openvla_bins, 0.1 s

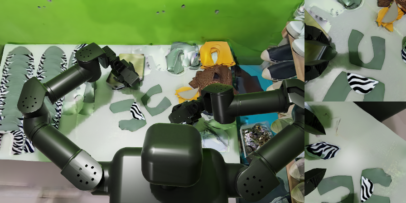R 119 89 1149, -31 38 87, -47 -86 21, 72. L -94 -95 1215, 31 34 89, -70 71 -2, 31. Camera 1207, 0 -32 -95

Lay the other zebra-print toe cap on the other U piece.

128 128 128 128 128 128 198 114 113 134 129 131 113 83
